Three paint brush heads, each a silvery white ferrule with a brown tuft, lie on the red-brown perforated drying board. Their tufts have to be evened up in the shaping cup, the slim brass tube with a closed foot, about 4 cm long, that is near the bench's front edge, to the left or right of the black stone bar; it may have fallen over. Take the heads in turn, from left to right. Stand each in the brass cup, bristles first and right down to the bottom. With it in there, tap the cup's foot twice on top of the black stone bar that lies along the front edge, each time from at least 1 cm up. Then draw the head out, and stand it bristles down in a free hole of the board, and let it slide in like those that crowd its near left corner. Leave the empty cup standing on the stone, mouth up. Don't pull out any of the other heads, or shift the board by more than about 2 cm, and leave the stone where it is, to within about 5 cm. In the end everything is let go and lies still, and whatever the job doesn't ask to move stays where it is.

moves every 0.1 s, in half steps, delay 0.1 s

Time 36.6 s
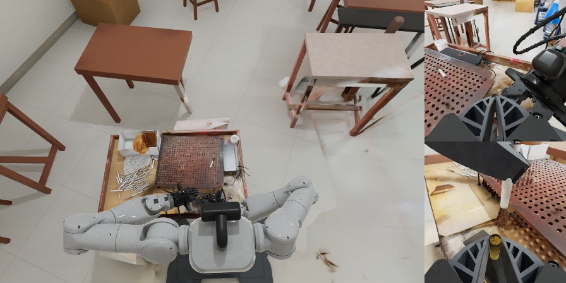C561 R477831341421546541547500588011e594762334 L479809345578550539545499411006e383725280

L465506612506496499494
L469504621508494494494
L483504599508496494494
L491510569507498497494
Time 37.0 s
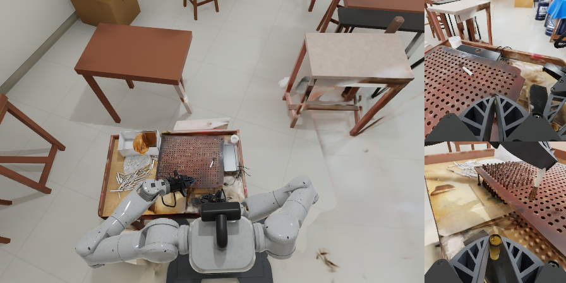C561 R477831341421546541547500588011e594762334 L472812363577551539545501410006e386751271

L498514532
L502514513
L503506501
hold
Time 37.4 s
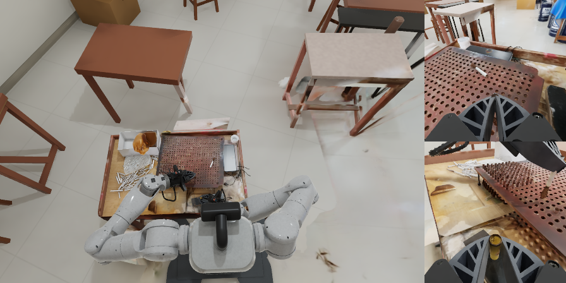C561 R477831341421546541547500588011e594762334 L471815370577549541545503411006e389759273

hold
hold
L502504499
L502506499
L503512501
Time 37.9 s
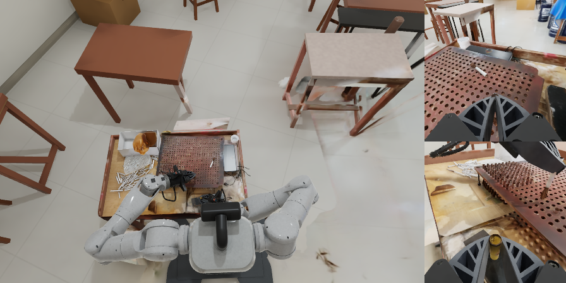C561 R477831341421546541547500588011e594762334 L471815370577549541545503411006e390759273

L503516501
L503516501
L502516499
L502510499
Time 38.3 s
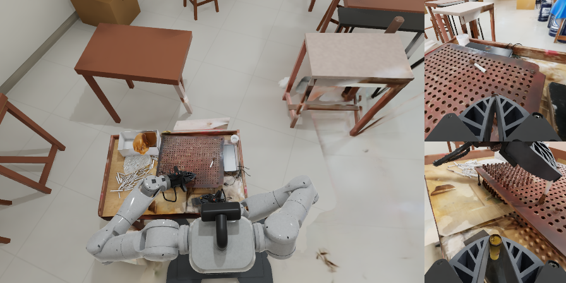C561 R477831341421546541547500588011e594762334 L472818370577549541545503411006e391761273

L502504499
hold
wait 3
L501506502
L501510502
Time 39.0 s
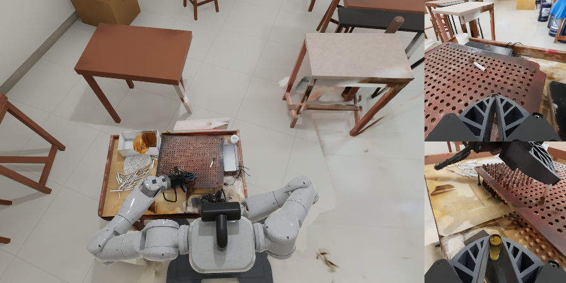C561 R477831341421546541547500588011e594762334 L472820370577549541545503411006e391762273

L500520500
L500530500
L502528499498498501523
L502520499500498500523
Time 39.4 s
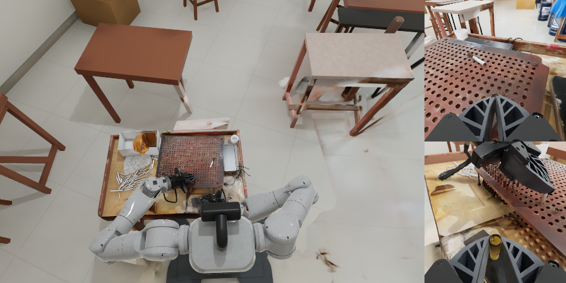C561 R477831341421546541547500588011e594762334 L472824370577549541545503411009e392764274

L500508500500500500516
hold
L501486502502502504500
L501476502506506508500
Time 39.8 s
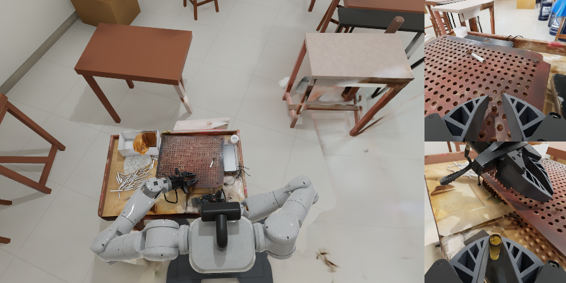C561 R477831341421546541547500588011e594762334 L472825370577549541545503411027e393765274

L506474508519520526500
L509480514531530543500
L518480520540542552515
L522486523540550556515
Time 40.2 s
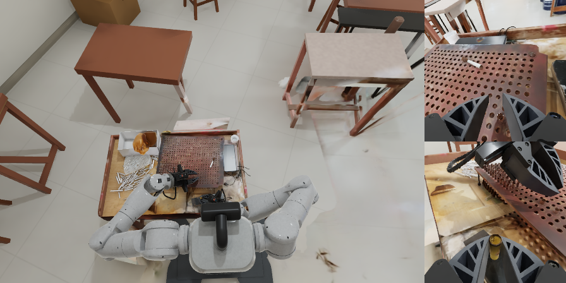C561 R477831341421546541547500588011e594762334 L473823371571560536525526407030e392763279

L529484533539556554508
L535482536538558553500e528526577
L538482537535562550500
L541482536530566548500
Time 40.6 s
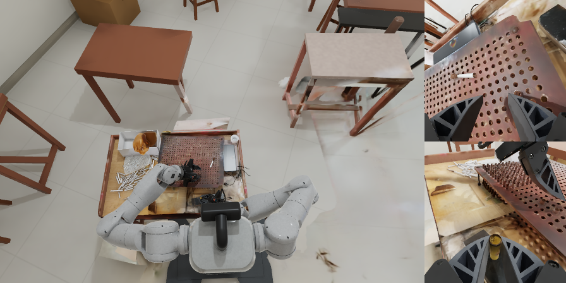C561 R477831341421546541547500588011e594762334 L478823375555579528470550419041e395765293

L537482540527568547500
L538482542524570546500
L536484538519572544500
L537484536515574541500
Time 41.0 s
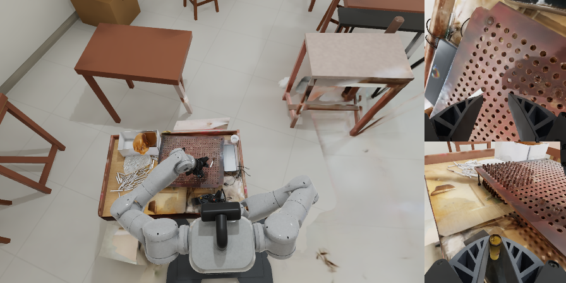C561 R477831341421546541547500588011e594762334 L483822380538590519424543451041e404767310

L533486533509576538500
L530488530505576538500e565444593
L524488526502568532500e556436580
L516486524500562529500
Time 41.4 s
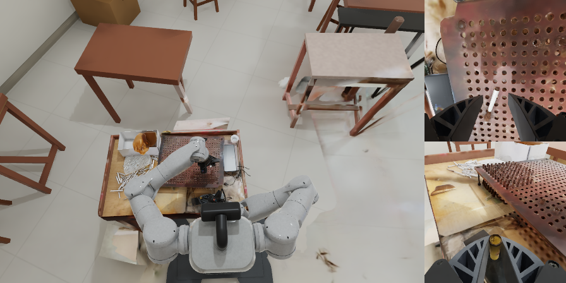C561 R477831341421546541547500588011e594762334 L490821385516598507402515512041e418760330

L510490517500536518500
L509494509501516506500
L502498504499506503500e499472512
L502500499e498474510
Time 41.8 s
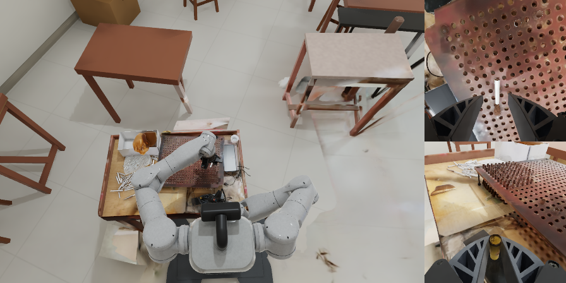C561 R477831341421546541547500588011e594762334 L492820388507600504407505535041e424754337

L497496504
hold
hold
hold
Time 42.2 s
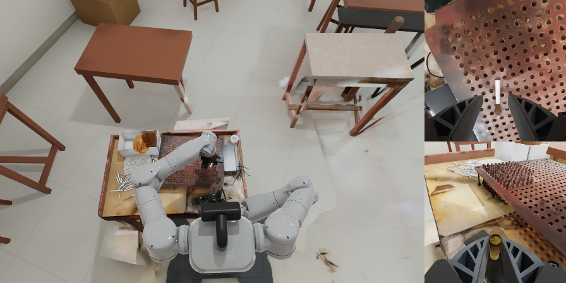C561 R477831341421546541547500588011e594762334 L492819388506600504407504536041e424751338

hold
L498510501500500500487
L498518501500500500487
L497534499498500501492
L498546501e505492506
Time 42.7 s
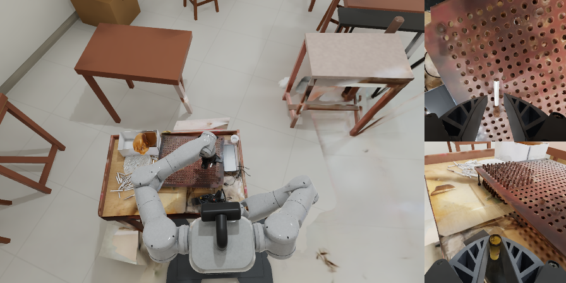C561 R477831341421546541547500588011e594762334 L491821388506600504406504535030e424752338

L501542497e504482509
L493526503
L499512503
L502508499
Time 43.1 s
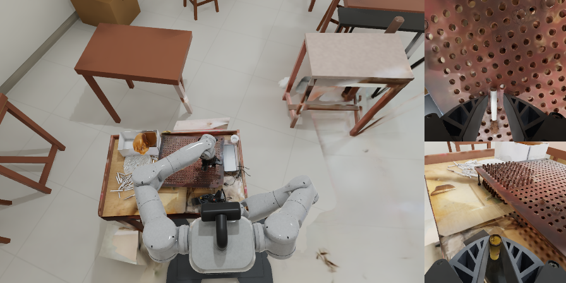C561 R477831341421546541547500588011e594762334 L491829389506600504406504535029e425750339

L504504498501500502471e504470513
L502502499501500502471e504462513
L498500501499502503485
L502500499498502501495
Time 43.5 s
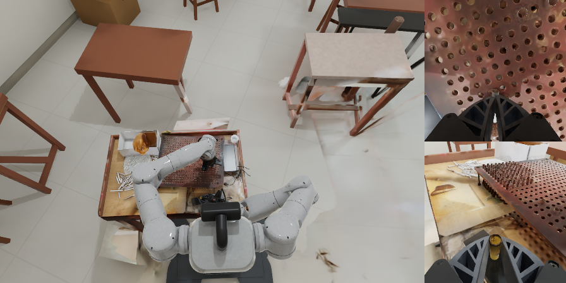C561 R477831341421546541547500588011e594762334 L491829389505600504406503535006e425747340

L502500499500502500495
L502500499500500500495
hold
hold
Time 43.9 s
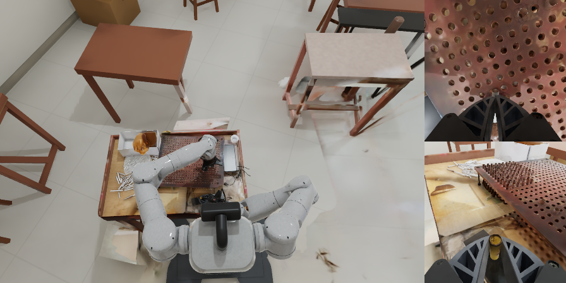C561 R477831341421546541547500588011e594762334 L491829388505600504406503535006e425747340

hold
hold
hold
L500494500
L499488498501496497495
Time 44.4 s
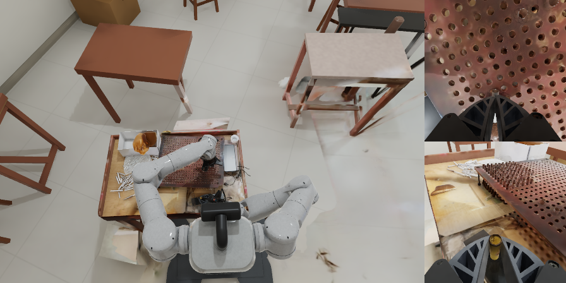C561 R477831341421546541547500588011e594762334 L491829388505600503406504535006e425746340

L497482493505478487495
L493476486507460477495e437496466
L486480467505444464495e409508439
L484482457503432456495
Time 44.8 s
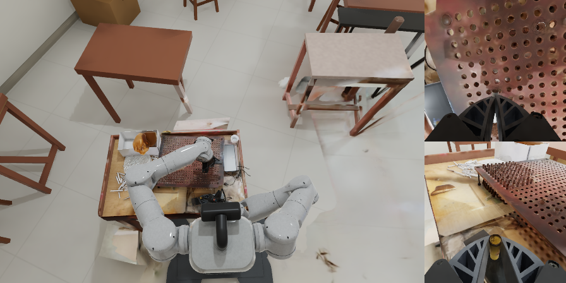C561 R477831341421546541547500588011e594762334 L492825386517598509402516514006e416746335

L476484445496430451495
L476482436492432446495
L472482432485434445495
L472484427480438445495
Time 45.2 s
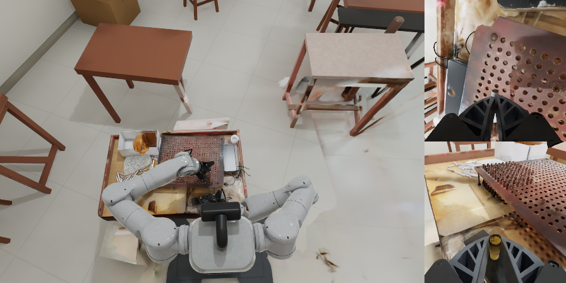C561 R477831341421546541547500588011e594762334 L491821378542588522417547471006e399749318

L472482427477442442495e440482369
L472484423473444440495e451468375
L467488423466448439495
L469490422462454439495
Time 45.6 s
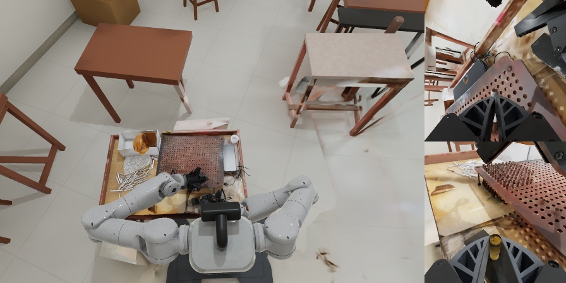C561 R477831341421546541547500588011e594762334 L487814362569563535473568432006e386744291

L471488430459460438495
L476490427457466434495
L475494439455470433495
L478496444452476432495
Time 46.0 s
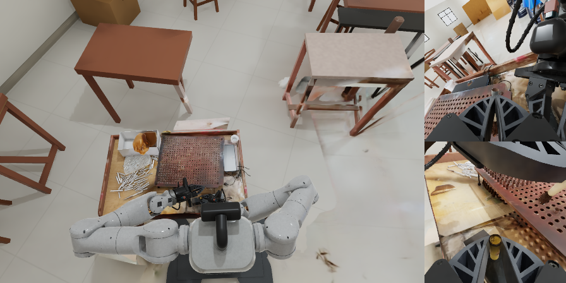C561 R477831341421546541547500588011e594762334 L484808349584534542525544414006e383736279

L482502458458482440495
L489508463462490449495
L496512478479496470495
L498516492492498488495
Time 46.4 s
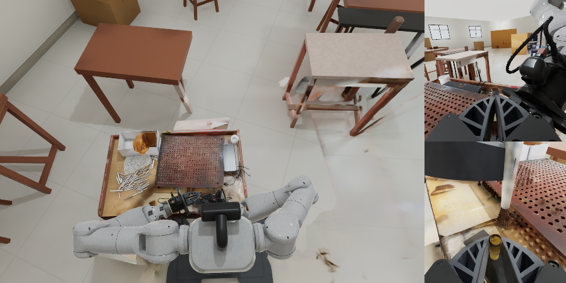C561 R477831341421546541547500588011e594762334 L481808341588510545545504411006e383739278

L501508497497500495495
L503504496
hold
hold
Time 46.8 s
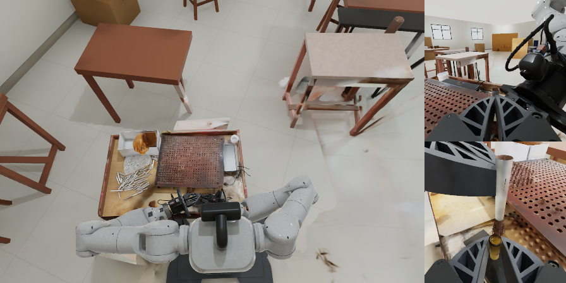C561 R477831341421546541547500588011e594762334 L481810340589508546546500411006e384741279

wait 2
L500502496
L500504496503500496495
L496512500
L493520503
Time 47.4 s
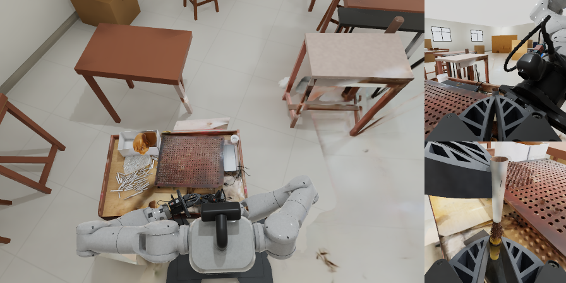C561 R477831341421546541547500588011e594762334 L480810340589506546546501411006e384742279

L496522502
L502524499
L504514498
hold
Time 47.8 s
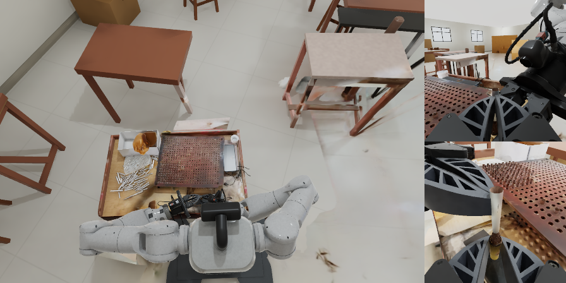C561 R477831341421546541547500588011e594762334 L480814340589506546546501411006e385746280

hold
hold
L500506500
L500512500
L500524500
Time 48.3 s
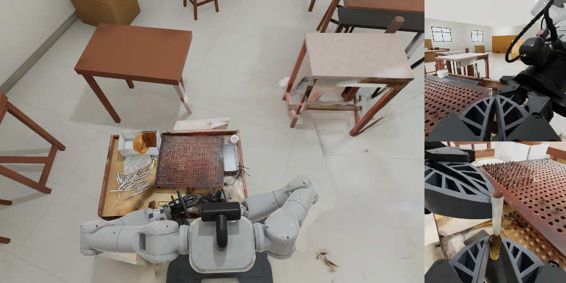C561 R477831341421546541547500588011e594762334 L480815340589506546546501411006e385747281

L500532500
L502524499
L502514499
L502504499500500500526
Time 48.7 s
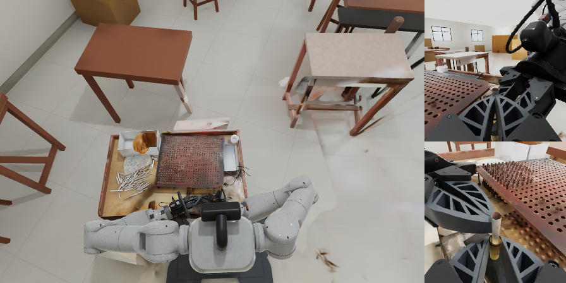C561 R477831341422546541547500588011e594762334 L480820340589506546546501411006e386750282

L502502499500500500526
R500514500 L500500500500500500518
R500526500
R502534499 L500500500499500503500
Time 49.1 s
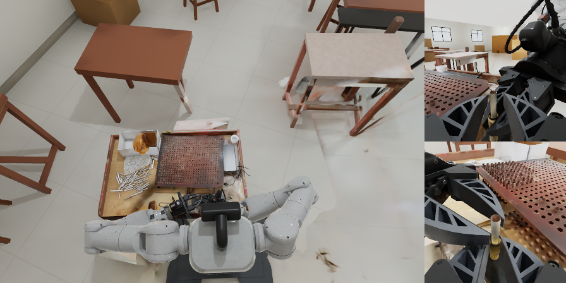C561 R477832341421546542547500588011e594763333 L480821340589506546546501411029e386750282

R501534497 L500500500498500505500e498494486
R500522500 L498498501494500510500e495484485
R504514498 L497502499491500513500
R508486498 L501498502493502517500
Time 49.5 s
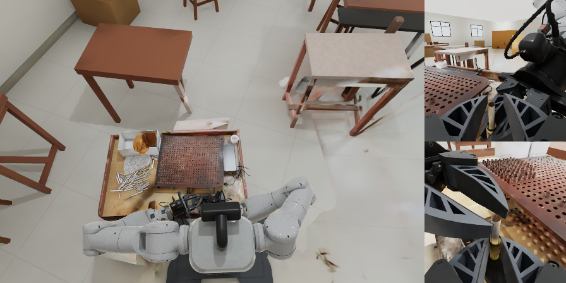C561 R476835341421544542546500589011e593764333 L480821340588512545546500411029e385749280

R508458498 L501496506493500519500
R503462501 L499494507493500517500
R499484503 L500494504493500517500
R502516504 L500494504493500517500
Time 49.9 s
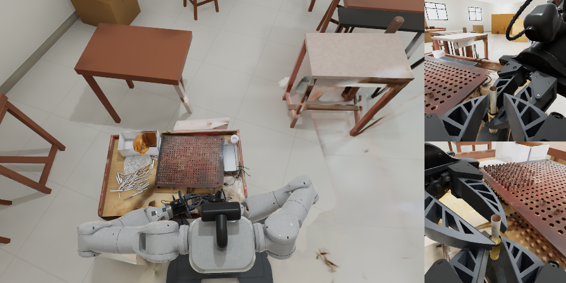C561 R477830341421546541546500589011e595762333 L480822340586524544546499411029e384744279

R502530504 L500494504493502517500
R502538499 L499496507493502519500
R501538497 L501494506494500516500
R499524498 L500492504494500516500
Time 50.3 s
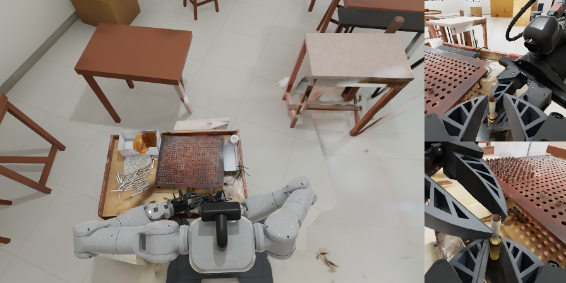C561 R477835341421545542547500588011e593764333 L481822340582539542545499411029e383739278

R504516498 L500496504493500517500
R508502498 L501494506496500511500
R508488498 L500494504499502507500
R506476499 L497498504498500505500
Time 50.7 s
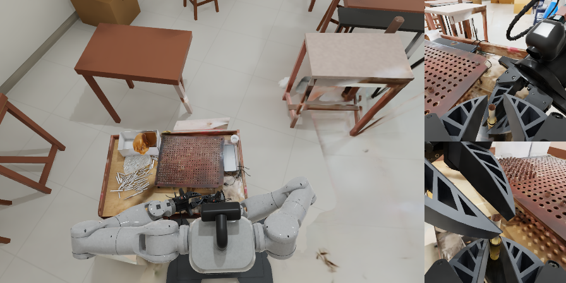C561 R476835341421545541546500589011e593765333 L481822341579547540546499411029e383736278

R501468502 L499496503
R502480504
R502492504
hold
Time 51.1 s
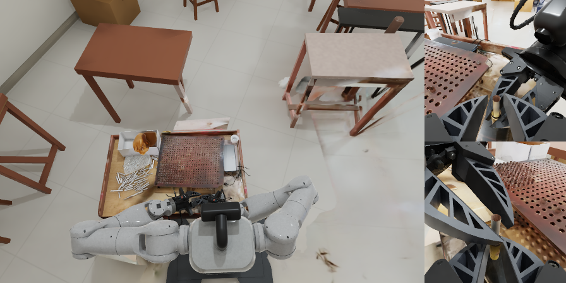C561 R477831341421546541546500589011e595763333 L481821341578548540546500411029e383736278

hold
hold
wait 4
L500500500500500500491
L498500501500500500491
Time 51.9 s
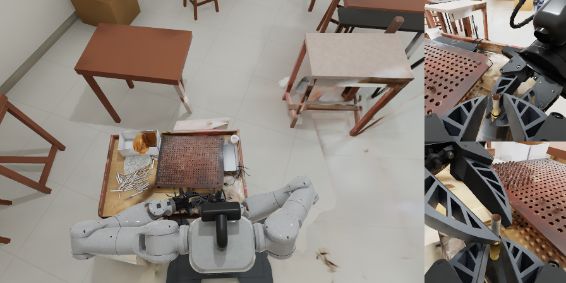C561 R477831341421546541547500589011e595762333 L481821341578549540546500411028e383736277

L498500501500500500474
L498500501500500500478
L498500501500500500491
L498500501500500500495
